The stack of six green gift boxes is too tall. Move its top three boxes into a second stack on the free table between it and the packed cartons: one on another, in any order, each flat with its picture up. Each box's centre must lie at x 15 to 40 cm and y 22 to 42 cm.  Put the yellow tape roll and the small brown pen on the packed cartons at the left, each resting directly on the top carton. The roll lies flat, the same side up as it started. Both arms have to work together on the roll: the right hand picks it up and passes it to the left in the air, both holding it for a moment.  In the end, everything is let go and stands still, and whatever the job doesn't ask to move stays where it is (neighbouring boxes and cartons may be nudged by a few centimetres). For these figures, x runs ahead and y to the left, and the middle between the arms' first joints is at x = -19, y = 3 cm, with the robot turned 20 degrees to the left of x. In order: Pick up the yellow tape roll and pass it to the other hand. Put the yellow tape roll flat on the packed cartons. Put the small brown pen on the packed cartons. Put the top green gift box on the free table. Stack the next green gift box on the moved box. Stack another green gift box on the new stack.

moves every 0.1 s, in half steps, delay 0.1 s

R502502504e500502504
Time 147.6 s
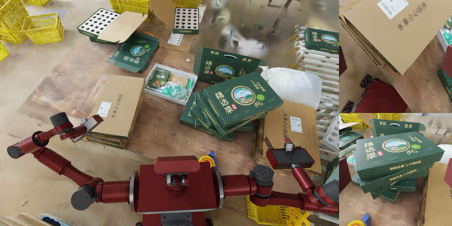C560 R626707329496535594600500504092e698716263 L391733362497582557577465554092e323704316

R509502512e503508512 L496506498
R517506525e505520524 L496506498
R522514537496502498500e506530536 L498504498
R528524547e506540548
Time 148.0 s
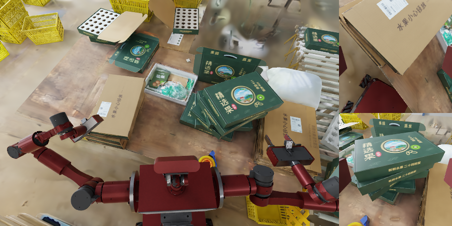C560 R628708333497536593600500504092e698720268 L391733362497582557577465554092e323704317

R531536557494502498500e503560560
R533544566492502498500e499568566
R533562572488502497500e493584568
R529580571486504499500e485594567
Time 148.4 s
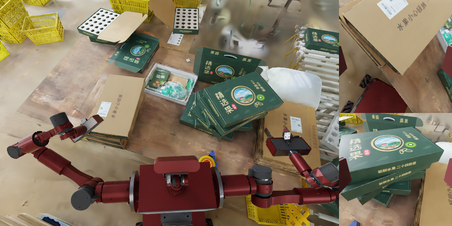C560 R635717347499540592600498502092e698733281 L391733362497582557577465554092e323704316

R523590569486504497500e475604569
R517606565484504495500e463614562
R507624556480504497500e450622552
R496634546476502497500e440622541
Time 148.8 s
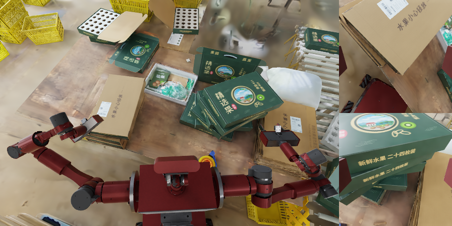C560 R639738362503550587600495499092e691756294 L391733362497582557577465554092e323704316

R485642531474502497500e428622533
R473646517472502495500e417620522
R462646502470500495500e409614510
R451642486470498497500e400610496
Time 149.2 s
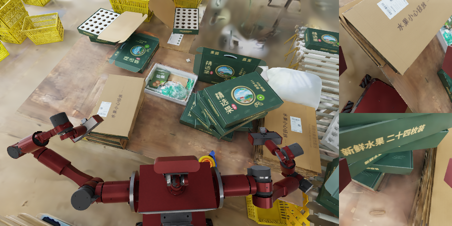C560 R636765368506563577600491499092e677780300 L391733362497582557577465554092e323704316

R441636471470498497500e393602483
R436626459470496499500e391590475
R432612449470496499500e391578467
R431600441470496499500e395564465
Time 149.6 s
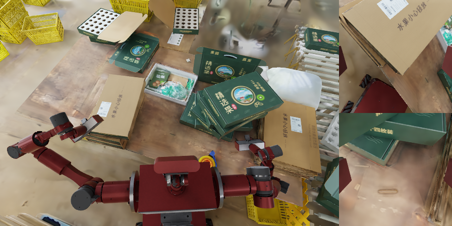C560 R624794363507578562599488504092e655802297 L391733362497582557577465554092e323704316

R433584441474494501500e400554459
R437570441476494501500e406542456
R441556441478496501500e416532462
R450542448482496501500e429522467
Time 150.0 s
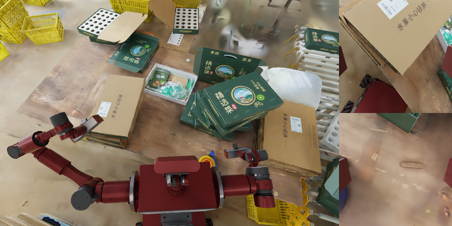C560 R608814349505590544599489511092e631815288 L391733362497582557577465554092e323704316

R460532458486496501500e445516470
R471522469490498502500e461510478
R485512481492498500500e478504489
R496506492e494502498
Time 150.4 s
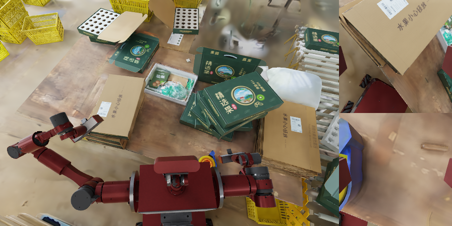C560 R599820341503593535599491515092e620818283 L391733362497582557577465554092e323704316

hold
R504502500
R504502500
R504502498
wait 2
R488504505502516502500
R471508511502532504500
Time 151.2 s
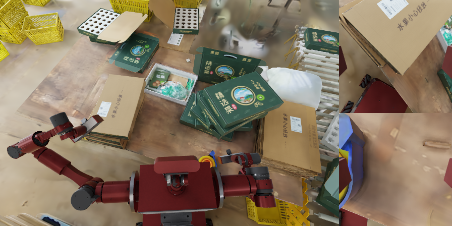C560 R599820340503594534598491515092e619818283 L391733362497582557577465554092e323704316

R457512514502544504488
R449514516502552506488
R447514516504552506490
R447516518504554506492
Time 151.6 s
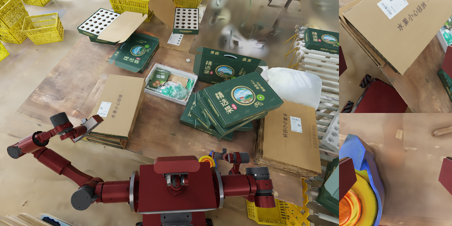C560 R591823343512594533598494482081e605820284 L391733362497582557577465554092e323704316

R445520518502558506490
R441522519502560506491
R461526516502540504493
R481528511500520502495
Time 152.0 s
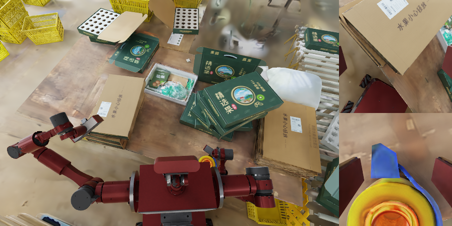C560 R579828347521594527579500438065e585819282 L391733362497582557577465554092e323704316

R498536510500508502500
R506542510
R510540506
R508536506
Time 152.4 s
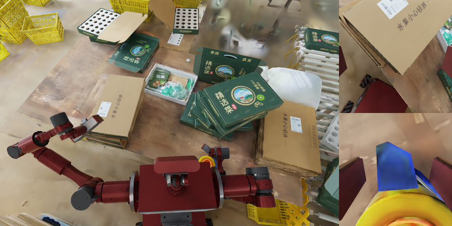C560 R578835350522594526575501434062e584819278 L391733362497582557577465554092e323704316

R506520502500500500460
R502504500500500500460
R500500500500500500463
R500500498500500500464
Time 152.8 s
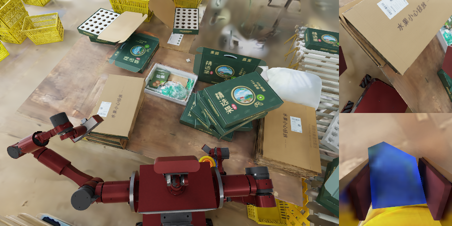C560 R579839351522594526575501434037e586819275 L391733362497582557577465554092e323704317

R500500498500500500464
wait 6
R496478500 L514508497490496494500
R492456498 L528516493481492487500
R481448515506498494490 L549528488467490480500
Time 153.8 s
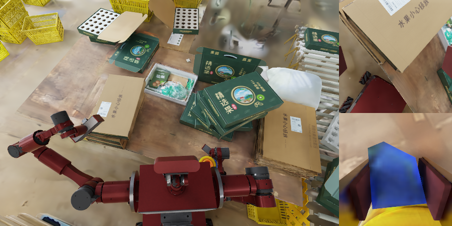C560 R579836350522594526575501434037e585819278 L393734361499585553574465557092e324704318

R471446531510496490490 L565538485457486474500
R451448562519490483490 L579546480447482468500
R434452589527486473490 L591552476438480463500
R434450587525484475490 L595550480436478463500
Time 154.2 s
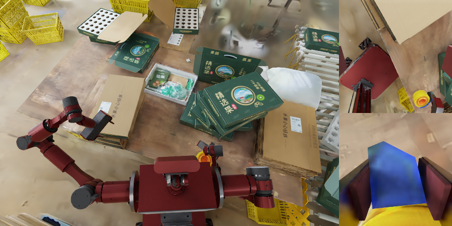C560 R572826357528590534578499437037e580818287 L406741358512596527561472574092e328705326

R439448575521482479490 L597548484436476463500
R443436566517480485490 L595538488439472465500
R441424557513476487490 L590530494441470467500
R442410547508470490490 L588520502443470471500
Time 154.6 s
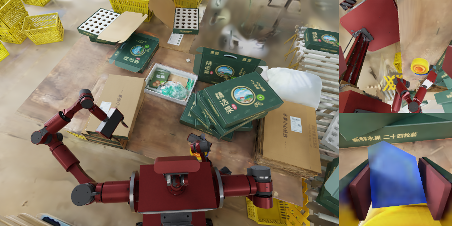C560 R557813375536576554586495450037e572813302 L429751355542589482537501593092e335718336

R442400537502466494490 L586514508443468473500
R441384529498462500490 L591510516441464475500
R439370523494458502490 L595508522439460475500
R441376525494456504490 L591504530443460479500
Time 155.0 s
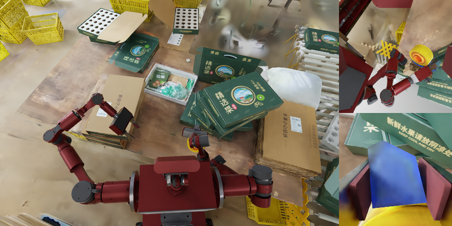C560 R546793382525575562596492472037e563805317 L446754357563568463519533593092e340728341

R441382527496454506490 L582504536447462484500
R447406532502454506490 L584504546445458483500
R452424536506456506490 L588506554441452485500
R458450542508458508490 L586508554445452487500
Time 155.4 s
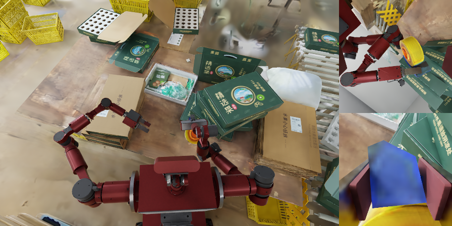C560 R532767389497576564599495511037e553787335 L468754367586537465496573568092e346742343

R460470548512460511490 L582510554448452492500
R464486554514458511490 L584512544452450496500
R465496559517458513490 L589512534456446500500
R474500543514468511490e515522487 L584518506476442507500
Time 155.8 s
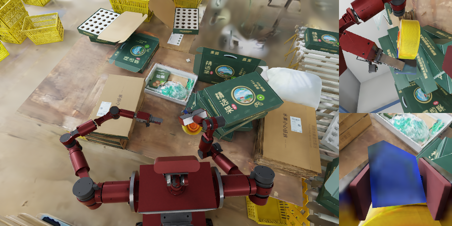C560 R523761400470569566591499542037e555786337 L487756379597523490481594529092e349747344

R485500527508480506490e508510492 L577524485497444514500
R491498514504490502490 L543510488504466508500
R500500504 L528510499522472501500
L520516507522476501500
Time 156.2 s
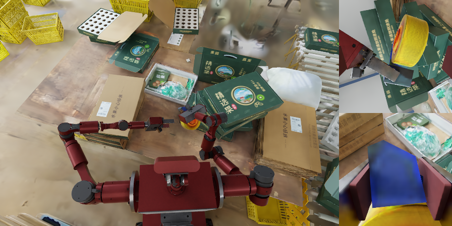C560 R521762405459564565584500554037e558789336 L501761377593527523469594516092e354728352

L524518505528472499500
L520516507522476499500
L524540499524484493500
L534558502537484484500e555652513
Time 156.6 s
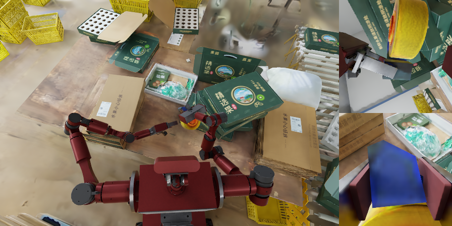C560 R520762405459564564584500554037e558789336 L505765379588519544466590528092e368721359

L531560489527492485500e542642500
L521544489517498487500
L510520494510498492500
L504508496
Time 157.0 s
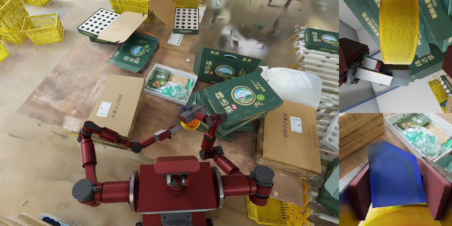C560 R520761405459564564584500554037e558789336 L510775378586502552473586543092e376743360

hold
hold
hold
L516500509500500500495
L533502520500500500495
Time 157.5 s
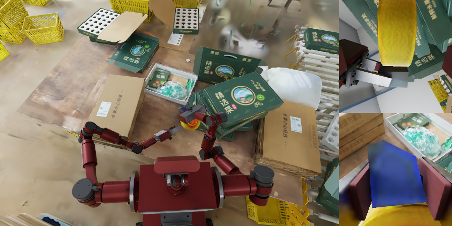C560 R520761405459564564584500554037e558789336 L510775378586501552473586543092e377745360

L545502524
L549502524
L539502520
L529500515
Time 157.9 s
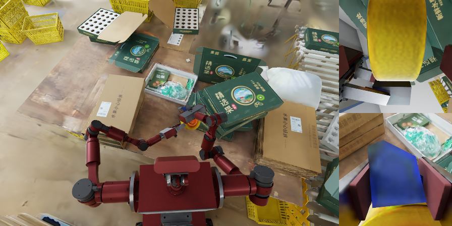C560 R520761405459564564584500554037e558789336 L520776383585501552473586543088e386745362

L523500513
L521500513
L514500507500500500460
L504500500500500500460e498508498
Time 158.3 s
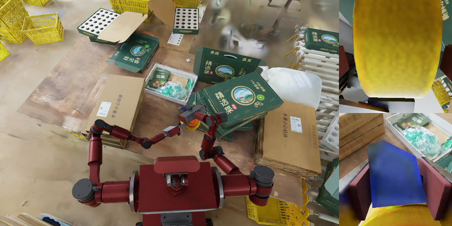C560 R520761405459564564584500554037e558789336 L525776386585501552473586543088e390744363

L500500500500500500460e494508498
L500500500500500500460
L500500500500500500460
L500498500500500500460
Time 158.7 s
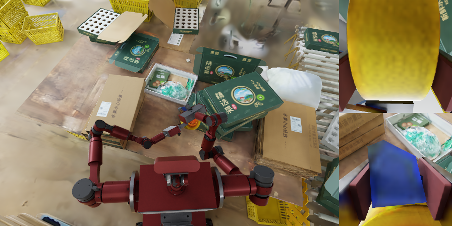C560 R520761405459564565584500554037e558789336 L525776387585501552473586543052e391745363

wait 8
R500500500500500500538
R500500500500500500538
R500500500500500500524
hold
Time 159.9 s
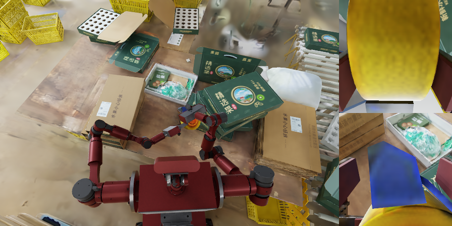C560 R520761405459564565584500554074e558789336 L525776386585502552472586543052e391745363

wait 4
R509486484
R519470469
R528458457
R534450449
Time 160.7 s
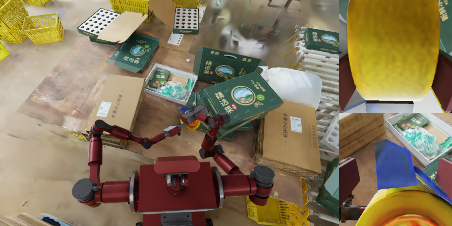C560 R524757400459564565584500554074e557787338 L525776386585502552472586543052e390745363

R542470456 L482508491
R548492462 L463516478
R552506466 L429508479496496498490
R551510468500502500500 L401498480494492494490
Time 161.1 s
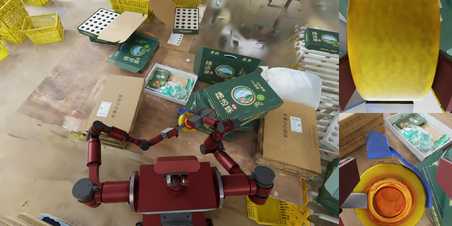C560 R533752391458564565584500554074e559783343 L519778383585501552473587542052e384747361

R545522472498506500500 L383490485492488492490e386532451
R539532476496510500500 L374486486492486492490e379532436
R533564477492520500495 L372482486492484490490
R527592479490530500495 L372482486490484490490
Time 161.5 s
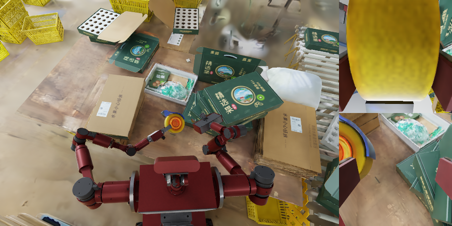C560 R542758385463565566587501549073e563788340 L494775379581499559475591535052e361752350

R523612479486536497494 L373482484490484492490
R521624479484540497495 L373482484492484492490e389506395
R525622477486538497494 L373482484492482492490e393504383
R529618475486538497494 L373484484492482492490
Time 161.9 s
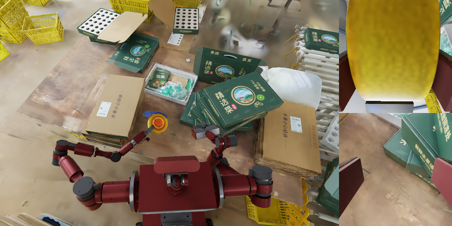C560 R548782381482572567598504522065e568805318 L467770376573497569479594526052e337752331

R539610470486538497493 L375484482492482490490
R550600466488534497495 L375482480492482492490
R562588463490532498500 L369486482492480492490
R572582457492532498500 L365488484492478492490e441454345
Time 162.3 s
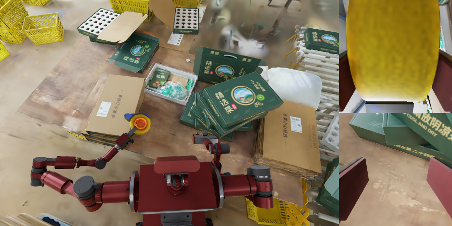C560 R557804375501578563600504493057e574815295 L439766371563497578483597517052e319747304

R584572454494532498500 L368496486492478492490e459450354
R592562450496530498500 L372506490492478492490
R607556445498532498500 L378516497494480492490
R619552441498534498500 L384522501494480492490
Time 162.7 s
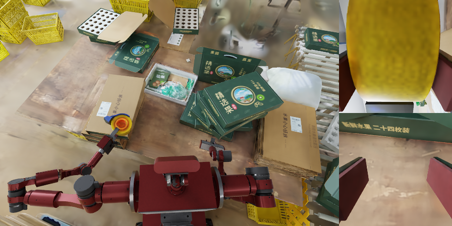C560 R576819365517580558595503469057e585819276 L412766369549497587490599509052e310736276

R612546449500534496500 L386532507494480494490
R604540459502536494500 L387540511492480492490
R592534468504538492500 L395542511492482492490
R579528480504540490500 L405540510494484492490
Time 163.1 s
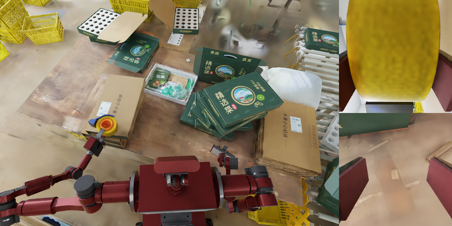C560 R600828355535578552582501443057e595818260 L387774371536499593496600502052e310730263

R568522491509542488500 L438532507498488496490
R560516501511544486500 L466526504498494500490
R552512504511544486500 L482524503
R548510508511544486500 L488522503
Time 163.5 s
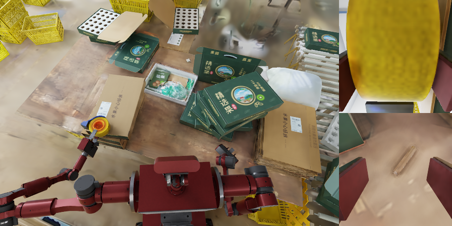C560 R613833354555572542562499422057e593817257 L375779372529500596499600500052e310729261

R534508508506532490500 L492524504
R522504505506520494500 L492526502
R512502503504510496500e504502510 L496516500
hold
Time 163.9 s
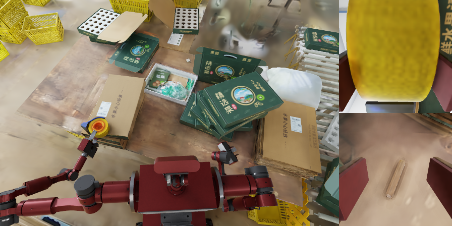C560 R621834355569565531540501408057e588818262 L372785373529500596499600500052e310730264

hold
hold
hold
R512520503500510500488 L500500500500500500525
